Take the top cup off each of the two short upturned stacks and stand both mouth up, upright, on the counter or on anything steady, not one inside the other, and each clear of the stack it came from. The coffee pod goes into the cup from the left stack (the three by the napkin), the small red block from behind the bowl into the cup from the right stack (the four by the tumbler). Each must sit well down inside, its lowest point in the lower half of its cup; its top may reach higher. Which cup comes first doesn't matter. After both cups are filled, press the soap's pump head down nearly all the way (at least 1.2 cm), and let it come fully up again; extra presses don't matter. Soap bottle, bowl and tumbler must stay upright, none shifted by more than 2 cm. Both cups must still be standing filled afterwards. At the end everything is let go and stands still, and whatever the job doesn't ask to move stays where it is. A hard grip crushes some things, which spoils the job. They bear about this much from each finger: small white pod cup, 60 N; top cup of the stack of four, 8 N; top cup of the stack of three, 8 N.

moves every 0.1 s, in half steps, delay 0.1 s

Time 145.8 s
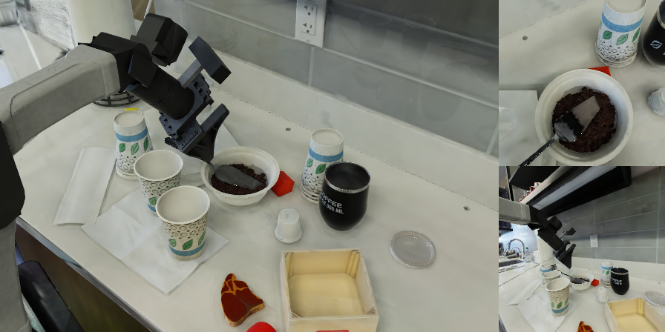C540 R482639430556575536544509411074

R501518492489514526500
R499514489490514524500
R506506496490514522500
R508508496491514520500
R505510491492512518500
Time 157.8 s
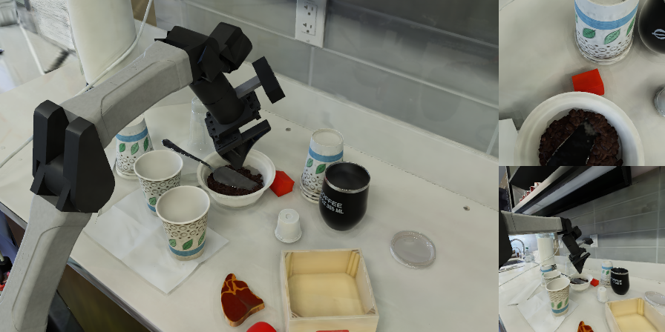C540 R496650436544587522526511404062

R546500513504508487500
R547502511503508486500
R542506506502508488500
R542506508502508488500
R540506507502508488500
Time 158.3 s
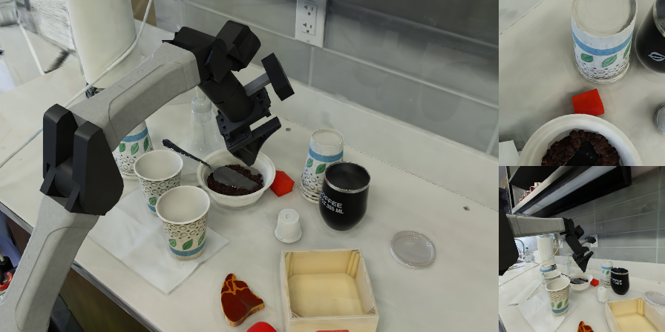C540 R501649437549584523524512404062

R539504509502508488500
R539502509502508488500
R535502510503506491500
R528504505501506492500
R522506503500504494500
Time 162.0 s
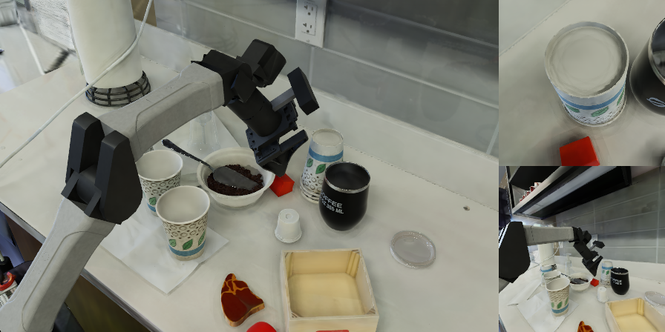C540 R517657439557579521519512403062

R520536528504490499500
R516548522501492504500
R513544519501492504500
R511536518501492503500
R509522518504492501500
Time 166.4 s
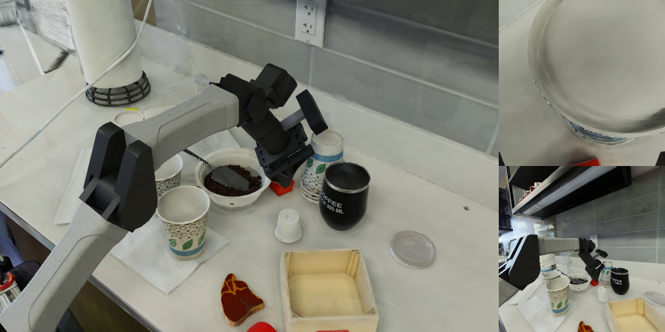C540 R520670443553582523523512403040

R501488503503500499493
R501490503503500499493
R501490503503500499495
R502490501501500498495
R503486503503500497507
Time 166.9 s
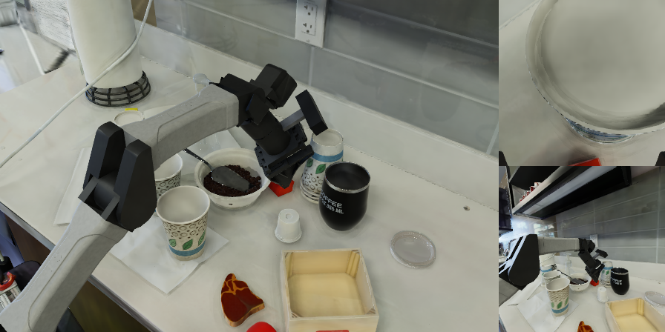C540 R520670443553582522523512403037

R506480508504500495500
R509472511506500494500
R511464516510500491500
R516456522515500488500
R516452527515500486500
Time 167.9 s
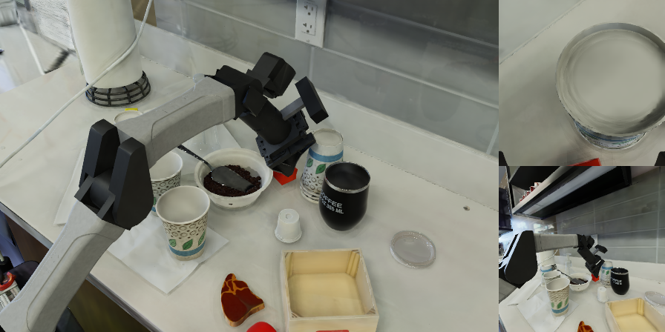C540 R521662445558577528524516404037

R505358510527500475500
R487368496522500480500
R470386483516498482500
R451430469507498492500
R440462465499498496500
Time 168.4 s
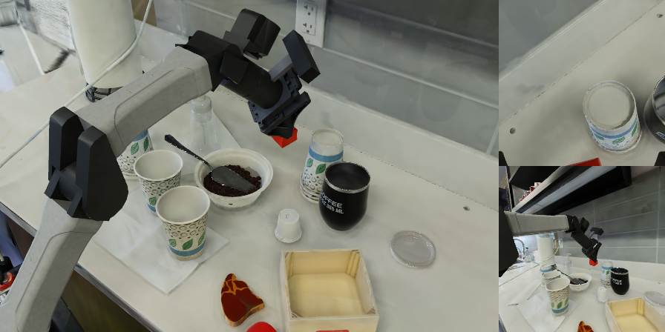C540 R518637441566566536526525407037

R445484475496498499500
R442498476491498501500
R443502470486498504500
R444506464483500507500
R440502452478500509500
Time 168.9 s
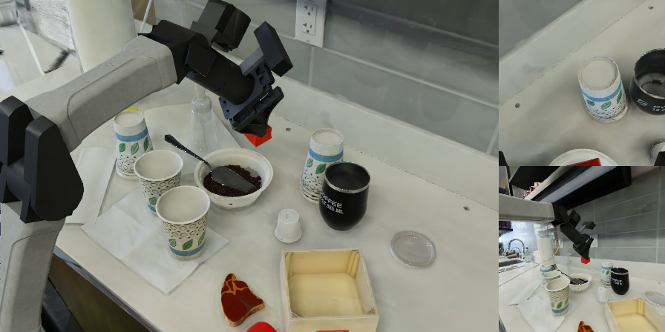C540 R506632434563568537529523407037

R435502442473502510500
R441506444473502510500
R439508437473502512500
R439510429473500512500
R445512431473502512500
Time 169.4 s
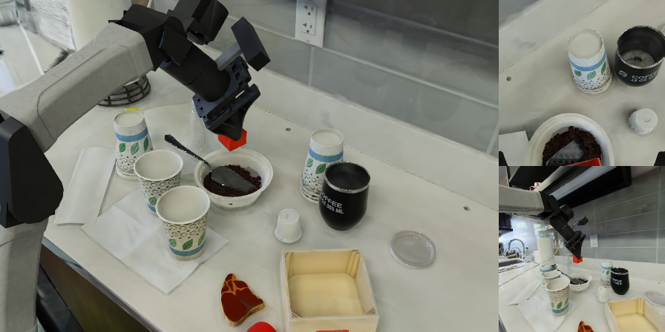C540 R495628425559575531529516406037

R443514426476502509500
R442516428478500508500
R441520425478500508500
R456514443484500505500
R465512452485500501500
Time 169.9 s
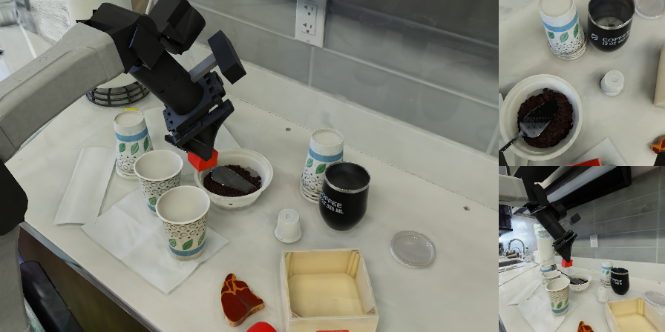C540 R484628411553581523528508404037

R469516460485500501500
R473518461485500501500
R477516467487500502500
R482514471489500501500
R485514476489500501500
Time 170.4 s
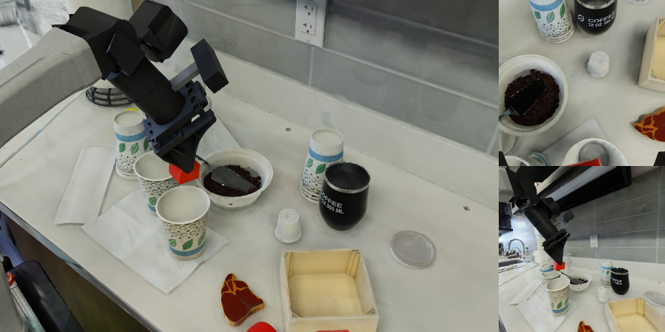C540 R477628404552583520529505404037

R488514479489500501500
R489514482489500501500
R489514482489500501500
R489514482489500501500
R492512487490500499500
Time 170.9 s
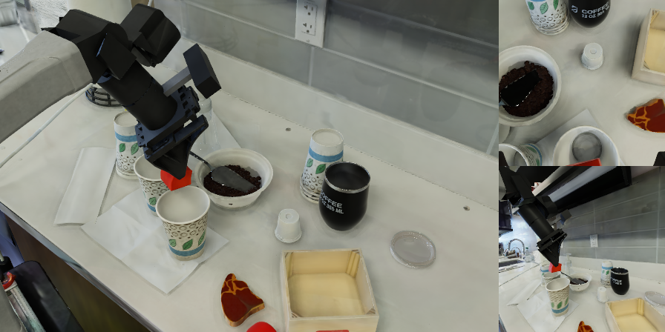C540 R475629400551584519529504404037

R497512491490500499500
R499514496490500499500
R501514496492500499500
R501514496492500499500
R501514496492500499500
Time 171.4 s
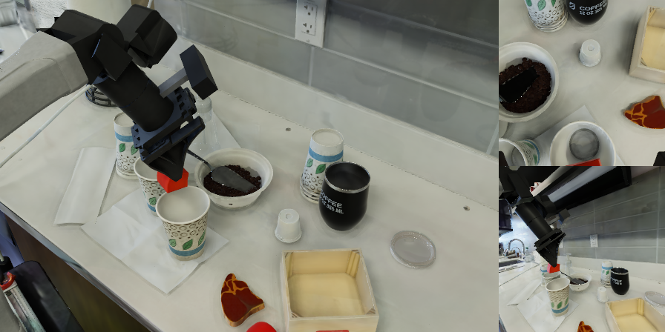C540 R474629399551584518529503404037

R501512498492500497500
R503508499
R502508501
R504504501
R504504501
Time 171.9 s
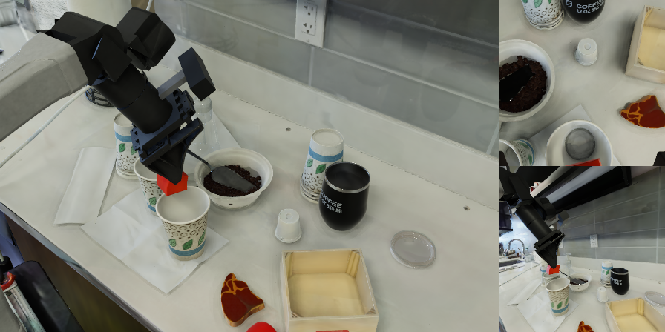C540 R474630399552584515529500404036

R501504503
R501504503
R501504503
R501504503
R501504503
R501504503
R501502503
R503502503
R503502503
R501502503
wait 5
R506508506501500504500
R511518510
R515532513499500508500
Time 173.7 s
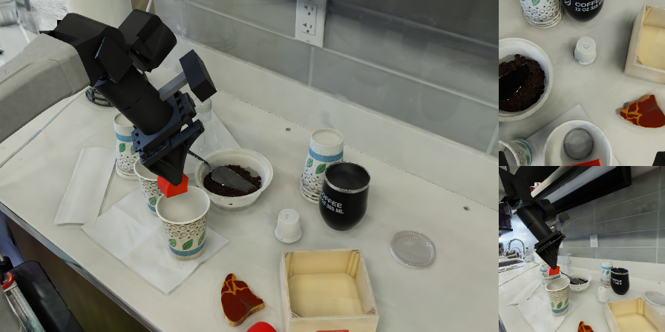C540 R474631399551585514529499404036

R516540516501500511500
R516546516503500511500
R514550515503500509500
R508550515506498508500
R506546515507498504500
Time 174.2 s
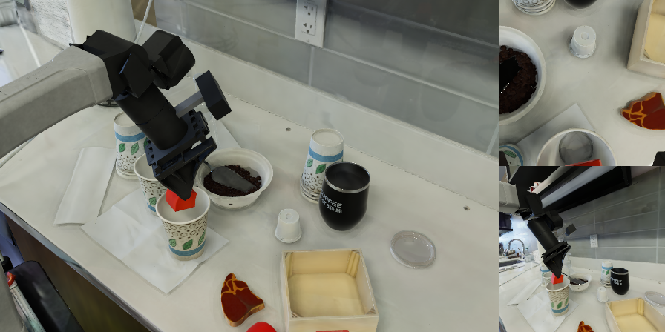C540 R476640400547588510528495404036

R506528515509498503500
R508522515510500501500
R508516515513500500500
R506518513510500501500
R503510509510500501500
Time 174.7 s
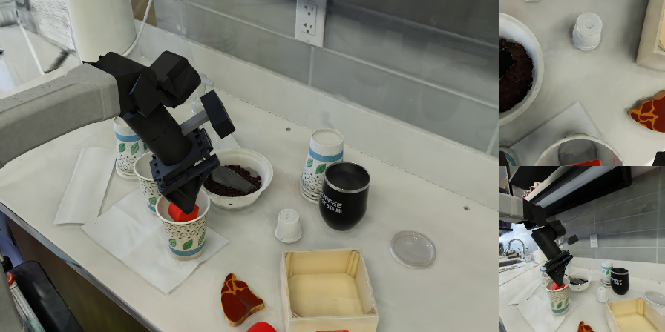C540 R476649400545589509529495404036

R505504510511500499500
R505504510511500499500
R502506507508500501500
R502504507508500501500
R502506507510500501500
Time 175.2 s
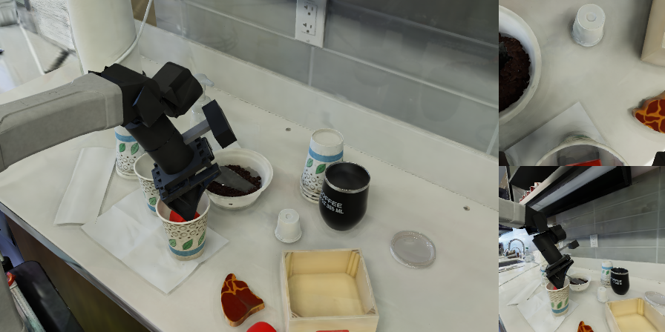C540 R477653400544589509529495404036

R502504507510500501500
R502498507510500501500
R504488508511500499500
R504486508509500499500
R502488507509500499500
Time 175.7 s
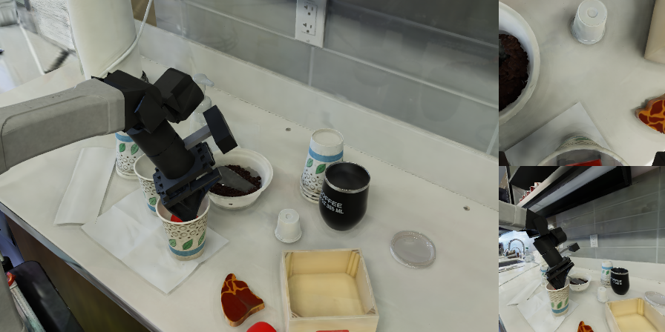C540 R477655401544589509529496404036

R501488504508500501500
R501488504508500501500
R499488502506500500500
R499488502
R499488502
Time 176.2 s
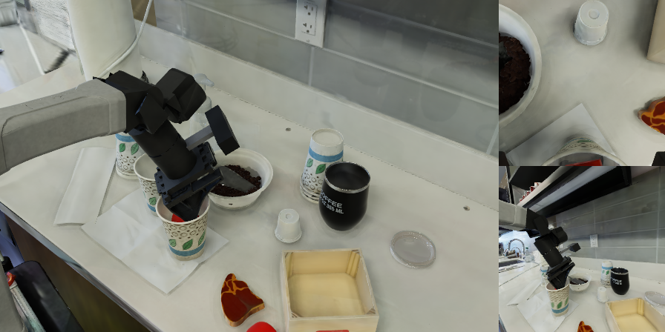C540 R477655401543589511529498404036

R500490500
R500494500
hold
hold
hold
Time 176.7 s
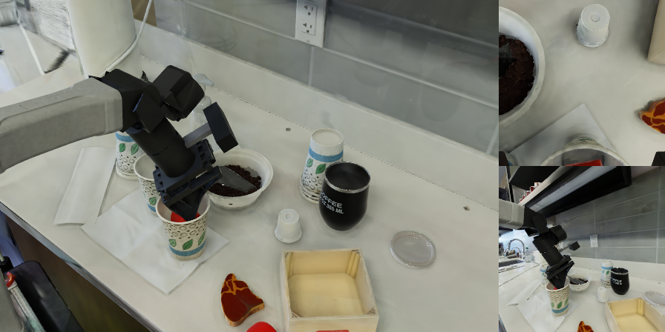C540 R477653401544589513529500404036

R500500500500500500514
R500500500500500500513
R500500500500500500508
hold
hold
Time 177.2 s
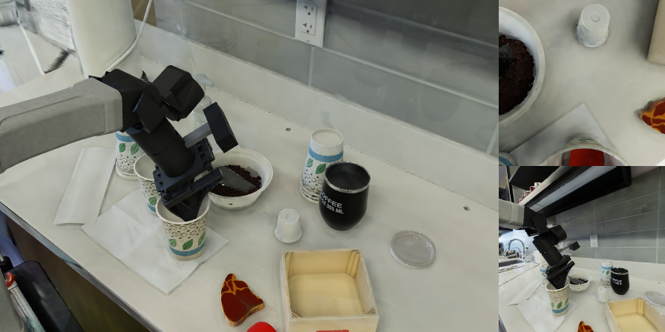C540 R477653401544589513529500404048

hold
hold
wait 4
R500490500500500500484
R500480500500500500484
R500456500500500500492
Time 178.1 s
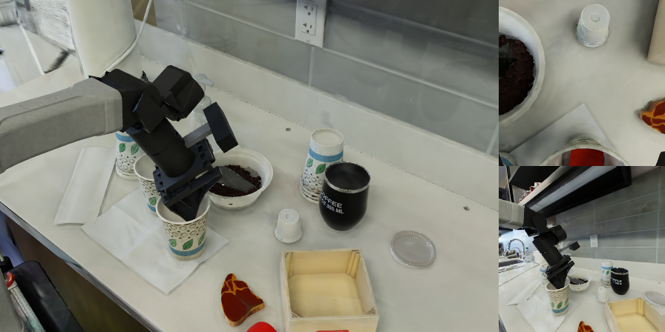C540 R477653401544589513529500404032

R502432501500500500508
R506410502
R509408499494500506500
R526434498488500511500
R542468495482500517500
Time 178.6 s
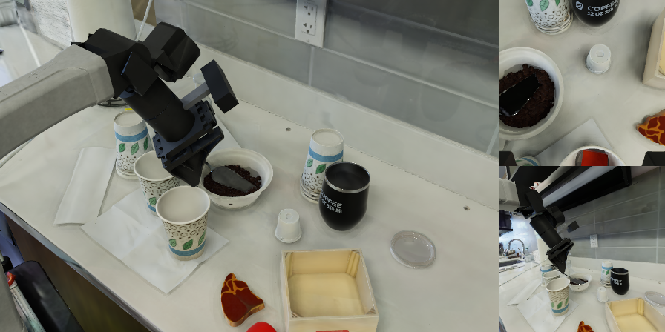C540 R481634405550584520529505405031

R554514491478500520500
R563538489478498520500
R558548492481496519500
R560550497486496516500
R561548501489496515500
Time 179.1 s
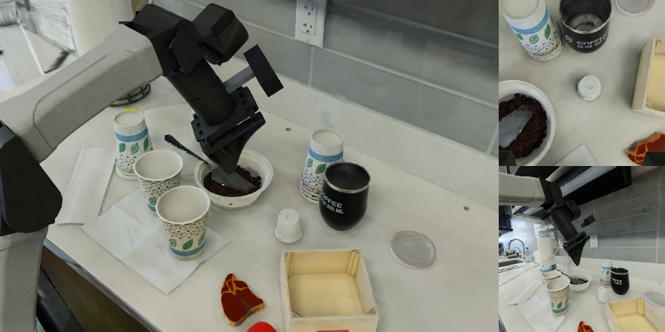C540 R496632406547587515527502404031

R556548502491496514500
R547546503492496512500
R531548502491496514500
R521546505491496514500
R515544505491496514500
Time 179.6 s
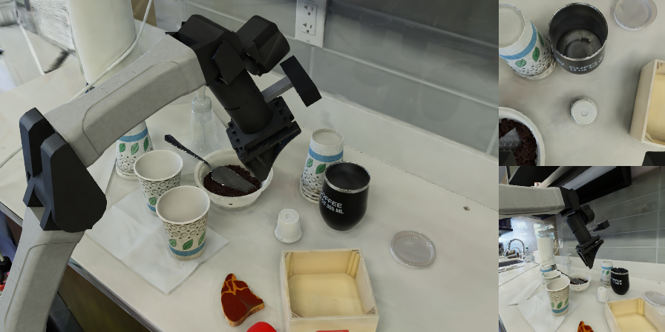C540 R508636407545588515528502404031

R512544502491496514500
R509544499491498514500
R507542498492498512500
R507542498492500512500
R506542500492500512500
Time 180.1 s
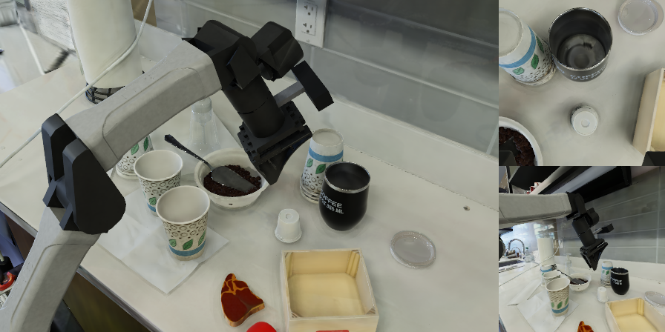C540 R511639408544589515529502404031

R508540501492500512500
R503538497492500512500
R497536495492500512500
R492532493492500512500
R492532493492498512500
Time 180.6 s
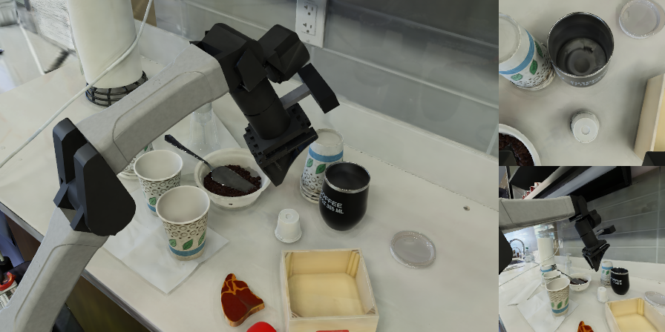C540 R513640409544589515529502404031

R492532493492498512500
R492532493492500512500
R493530496492500510500
R497524497495500509500
R498510499
hold
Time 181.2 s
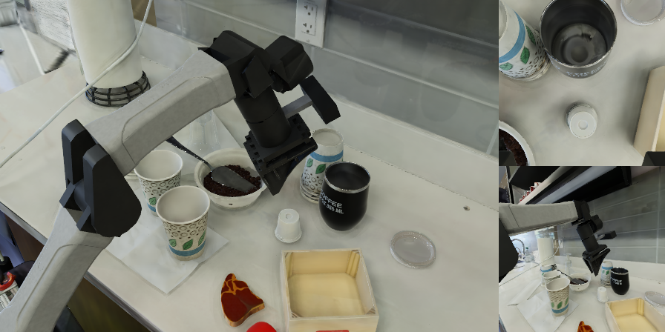C540 R512645408538592512530500404031

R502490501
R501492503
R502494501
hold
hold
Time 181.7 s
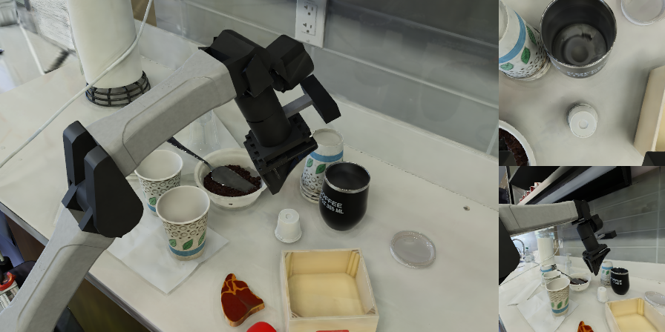C540 R512644408539591512530500404031

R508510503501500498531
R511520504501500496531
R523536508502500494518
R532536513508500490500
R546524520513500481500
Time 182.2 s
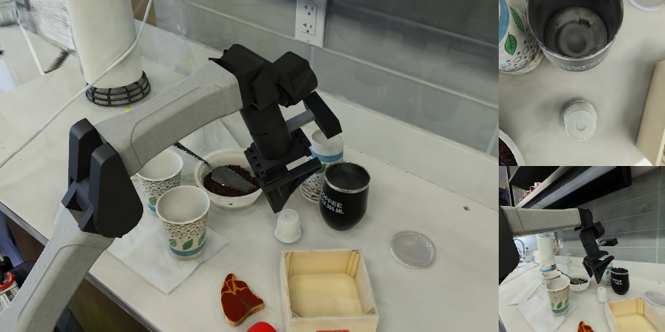C540 R512653407534594508530498405062

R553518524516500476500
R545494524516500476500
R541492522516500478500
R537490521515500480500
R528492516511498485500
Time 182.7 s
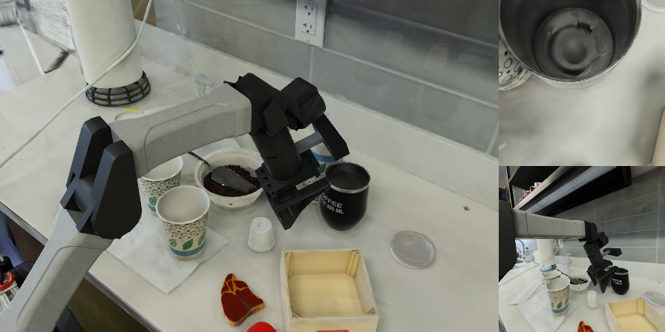C540 R517663409537592510529499404061

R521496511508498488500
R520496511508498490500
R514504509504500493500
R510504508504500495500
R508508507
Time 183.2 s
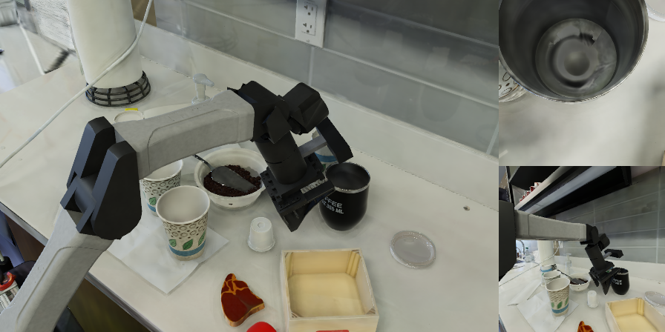C540 R520665410539591512529500404061

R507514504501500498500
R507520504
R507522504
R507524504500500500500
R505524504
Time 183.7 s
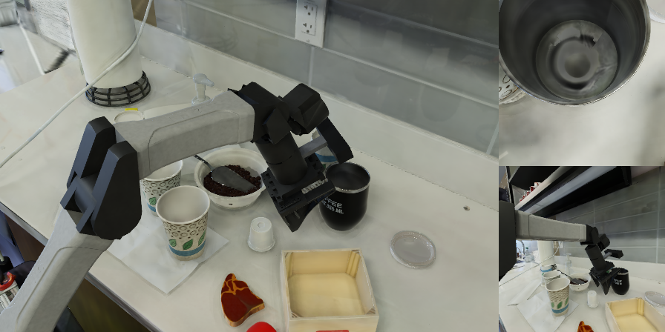C540 R520665410539591513529500404061

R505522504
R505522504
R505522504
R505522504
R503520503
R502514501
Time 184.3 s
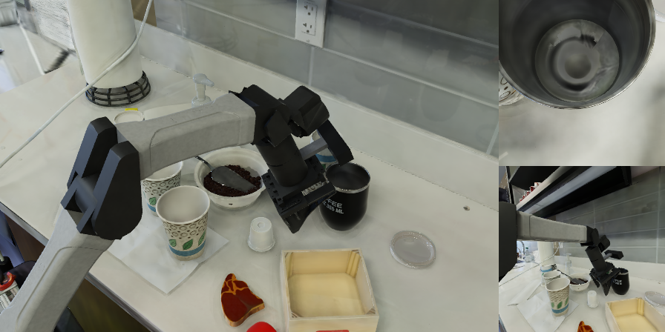C540 R520667411539591513529500404061

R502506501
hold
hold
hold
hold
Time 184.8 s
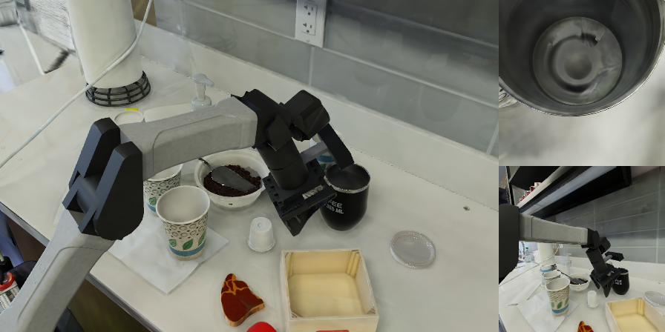C540 R521669411539591513529500404061

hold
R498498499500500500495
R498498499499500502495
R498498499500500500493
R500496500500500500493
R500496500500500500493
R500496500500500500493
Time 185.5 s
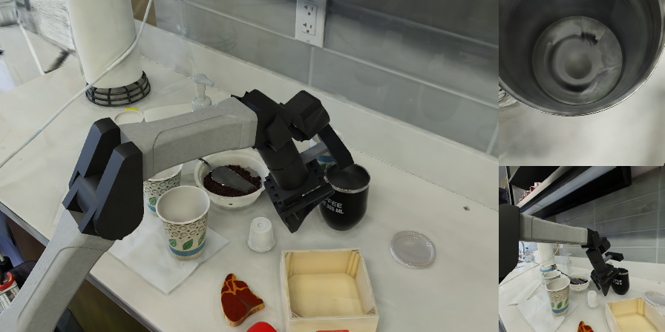C540 R521669411539591512529500404046

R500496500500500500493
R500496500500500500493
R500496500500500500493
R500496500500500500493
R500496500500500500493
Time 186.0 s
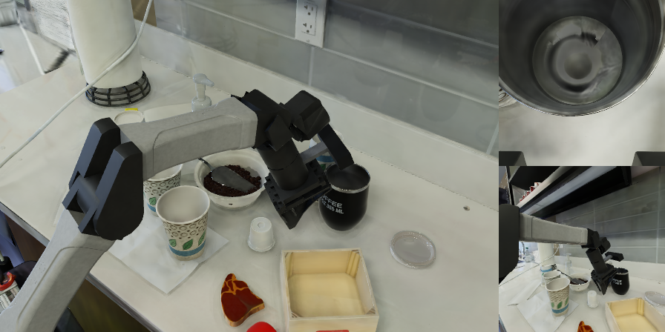C540 R521669411539591512529500404027

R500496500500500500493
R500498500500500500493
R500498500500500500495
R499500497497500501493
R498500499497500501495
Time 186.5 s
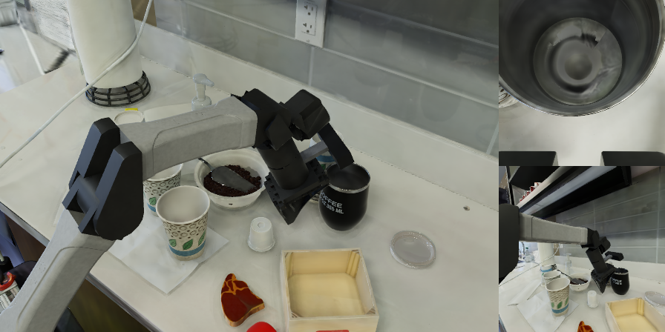C540 R521668411539591513529500404009

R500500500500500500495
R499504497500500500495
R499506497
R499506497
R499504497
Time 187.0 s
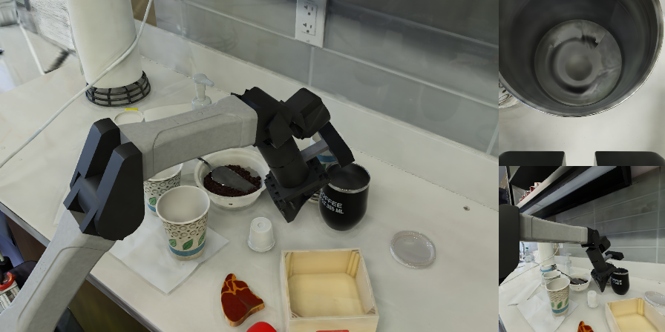C540 R521668411539591513529501404000

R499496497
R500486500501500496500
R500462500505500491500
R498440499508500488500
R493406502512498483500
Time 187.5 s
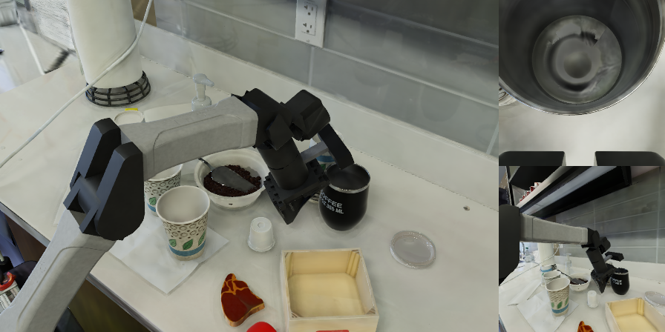C540 R520669410538592512529500404000

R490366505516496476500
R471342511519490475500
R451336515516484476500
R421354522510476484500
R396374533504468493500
